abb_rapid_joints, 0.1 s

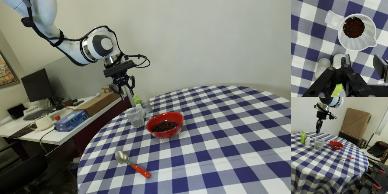R joints 12 38 -3 -95 2 135 -34, 685 126 161, 3 1 -100, -69 73 -1, 39. Camera 128 -393 362, 77 57 -30, 48 -82 -32
MoveAbsJ [12.4,37.9,-2.6,-94.6,1.8,134.8,-33.6], vmax, fine, tool0;
g_MoveTo 39.4;

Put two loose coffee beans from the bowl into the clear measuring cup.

MoveAbsJ [12.7,36.9,-2.8,-95.1,1.6,132.3,-32.9], vmax, fine, tool0;
g_MoveTo 79.9;
